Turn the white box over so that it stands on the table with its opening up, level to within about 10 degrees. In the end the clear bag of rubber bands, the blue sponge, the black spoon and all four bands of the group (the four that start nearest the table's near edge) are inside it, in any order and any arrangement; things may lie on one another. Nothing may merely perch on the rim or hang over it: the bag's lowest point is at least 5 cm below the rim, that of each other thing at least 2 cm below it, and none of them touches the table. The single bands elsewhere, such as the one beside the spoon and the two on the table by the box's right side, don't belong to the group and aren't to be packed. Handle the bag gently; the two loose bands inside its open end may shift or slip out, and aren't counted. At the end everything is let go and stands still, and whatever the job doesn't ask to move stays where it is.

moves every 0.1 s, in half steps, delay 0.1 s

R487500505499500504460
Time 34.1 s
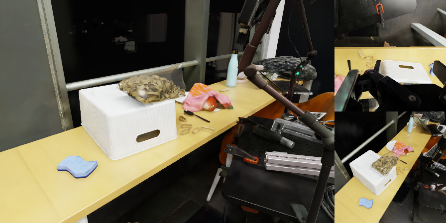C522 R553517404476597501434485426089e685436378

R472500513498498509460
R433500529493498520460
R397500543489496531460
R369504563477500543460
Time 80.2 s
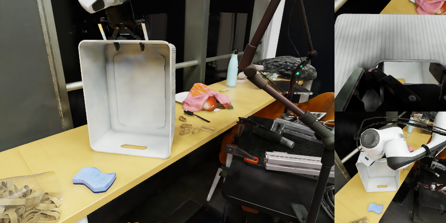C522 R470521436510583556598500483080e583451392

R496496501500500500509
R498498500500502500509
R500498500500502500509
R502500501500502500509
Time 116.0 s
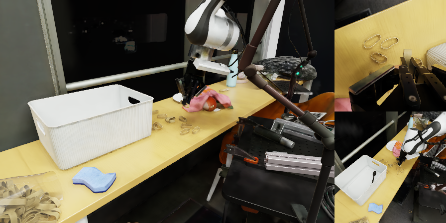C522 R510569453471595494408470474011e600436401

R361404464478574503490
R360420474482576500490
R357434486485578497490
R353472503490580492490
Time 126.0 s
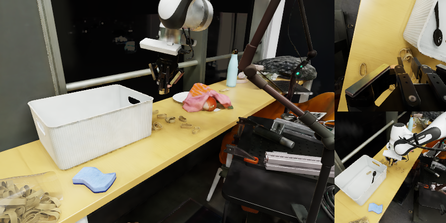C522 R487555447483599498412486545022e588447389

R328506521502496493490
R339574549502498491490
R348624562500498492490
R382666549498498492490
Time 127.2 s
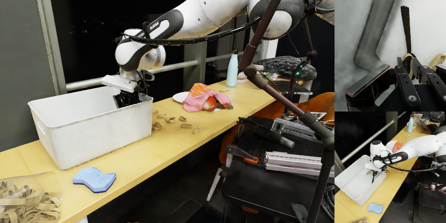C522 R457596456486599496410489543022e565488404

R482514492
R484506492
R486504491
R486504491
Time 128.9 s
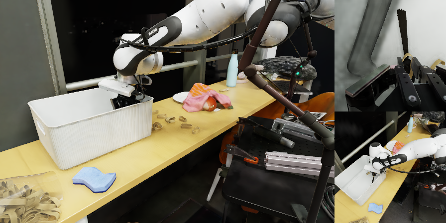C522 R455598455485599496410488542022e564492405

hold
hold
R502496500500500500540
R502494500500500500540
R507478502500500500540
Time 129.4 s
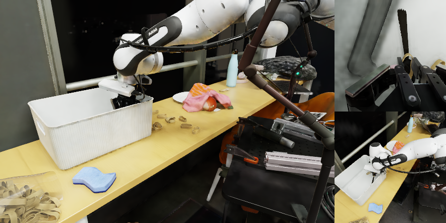C522 R455598455485599496410488542031e564492405

R511462503500500500540
R504426501511490493533
R498396500521480487524
R495362487526458479515
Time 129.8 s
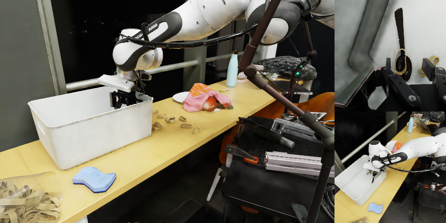C522 R455590457487599499409488539067e565489405

R494342475526442473506
R533354475515430476500
R572374483503422479500
R614410493490418484500
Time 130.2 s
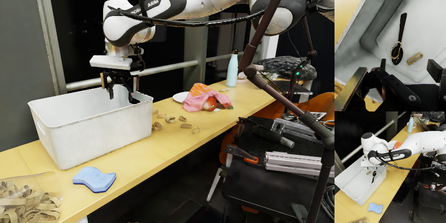C522 R456567454497600506400497509073e567480403

R645436494482418486500
R666462490475418490500
R679480481472416494500
R682502478471414499500
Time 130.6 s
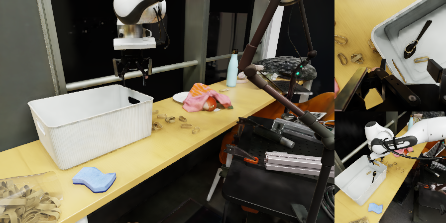C522 R473558458503600497405502470073e574465402

R682516478470414505500
R676540486474412512500
R671556493480412517500
R660582504486412520500
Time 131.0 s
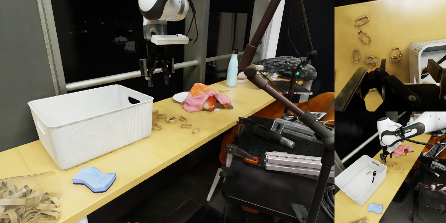C522 R497561460505599485425494434073e583451404

R649598513493412522500
R625624521505412521500
R604642528513412519500
R568650525521420518500
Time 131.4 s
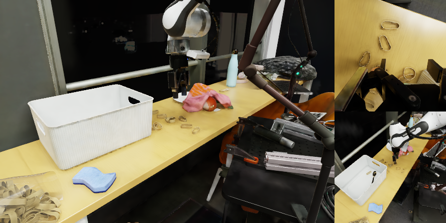C522 R517578465504599485460488409073e587447408

R539652524526426514500
R516634515525444510500
R506618507522458507500
R501590504515474504500
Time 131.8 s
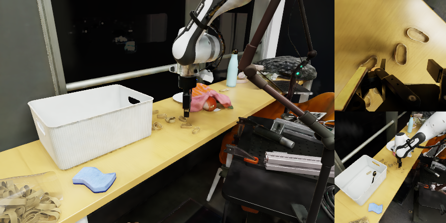C522 R521597467502600495490495401073e583452410

R499566504511484503500
R498538509507490504500
R495520512505492505500
R493510512505494505500
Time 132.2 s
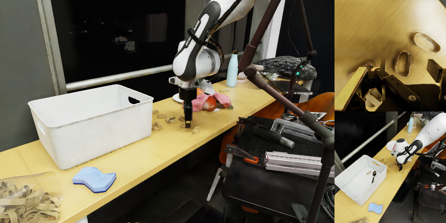C522 R522605467502600498494498400073e579457410

R494506510505494505500
R496508507505494505500
R497508505505494505500
R499508504505496503500
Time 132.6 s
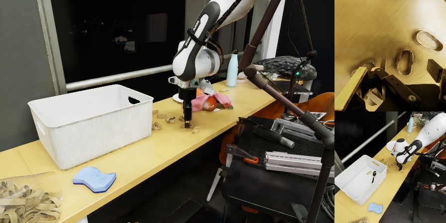C522 R521605468501600499496499400073e579457410

R503508503
R504506501
R504502499
R504498499
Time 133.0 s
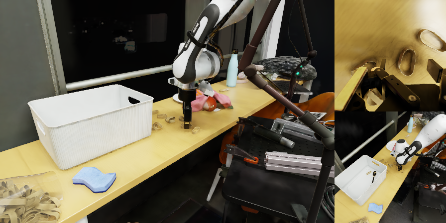C522 R521606468500600500497500400073e578458410

R503496497
R503496497
R503496497
R501496498
R501496498
R500494498
R500496498
R500496498498500500460
R500496498498500500460
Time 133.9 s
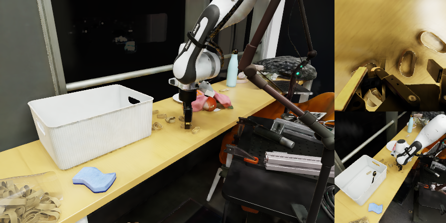C522 R521606468500600501497501400066e578458410

R501496498498500500460
R501498498498500500460
R501498498498500500460
R501500498500500500460
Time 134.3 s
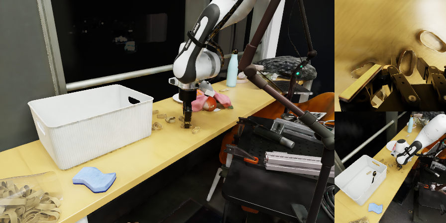C522 R521606468500600500497500400032e578458410

R502500500500500500468
R500500500500500500472
R500500500500500500473
R500500500500500500473
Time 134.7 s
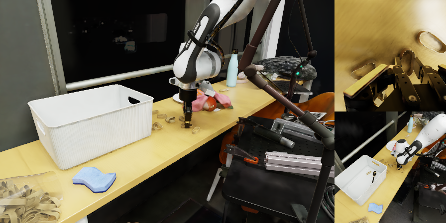C522 R522605468500600500497500400027e579457410

R502484501
R506470501
R496434499494516501490
R489402497490530502490
R459372485484548502490
R431354471482560502490
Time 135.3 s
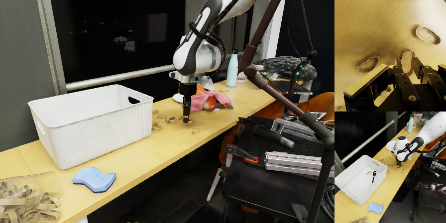C522 R519595468497600497485496401027e583452409

R409348463480564501490
R396350462481564498490
R393358464482566494490
R390364469484570492490
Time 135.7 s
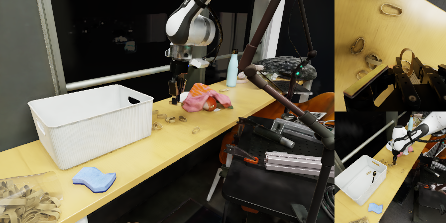C522 R502569461489598485452482414027e589445407

R375386469487574489490
R361408464489578488490
R346462461488580486490
R334514460490582486490
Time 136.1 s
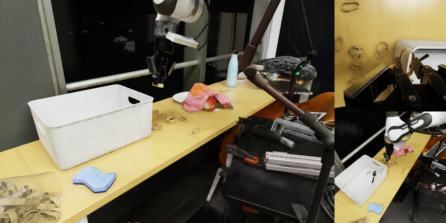C522 R486552455483597481426475437027e588446405

R333580465492580483490
R335626466492580483490
R351662470492576483490
R364680475492572485490
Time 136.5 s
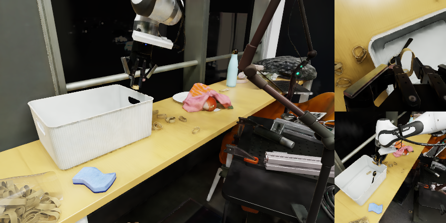C522 R465561449480596481407475474027e577460404

R394678487495560489490
R418670491496552493490
R441644494499536494490
R455618494499524496490
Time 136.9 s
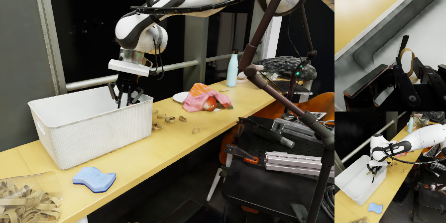C522 R455585447479596483402479502027e568478405

R465588492501514498490
R469566491502508500490
R473546490
R477532491
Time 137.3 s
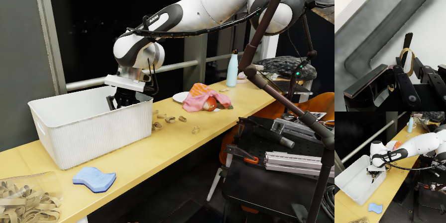C522 R453594447479596484402480506027e565486406

R479524491
R482522492
R483524490
R485526489
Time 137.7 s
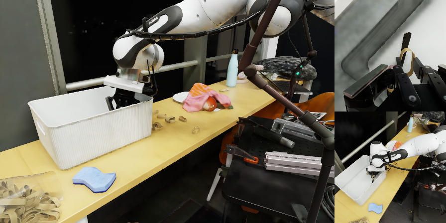C522 R452594447479596484402479507027e565488406

R487524491
R488516493
R495510495
R502510500
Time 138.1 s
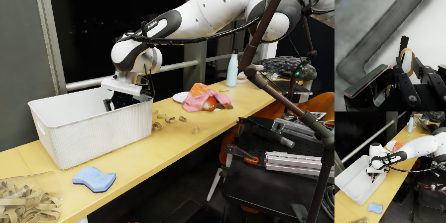C522 R450596446478596484403479508027e564491407

R505506503
R503496503
R499486502
R498484500
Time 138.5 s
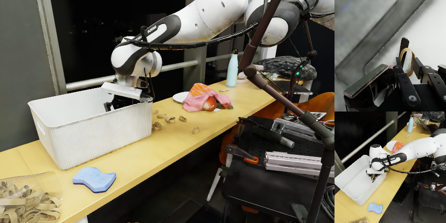C522 R450598446479597485402480507027e564492407

R500486500
R504490499
R506494499
R507494496
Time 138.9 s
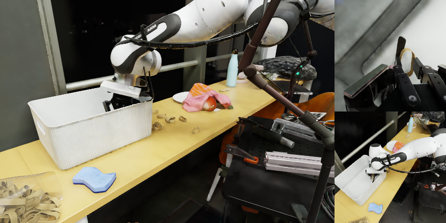C522 R449597446478596485402479507027e564492407

R507496496
R507496496
R507498496
R508500498
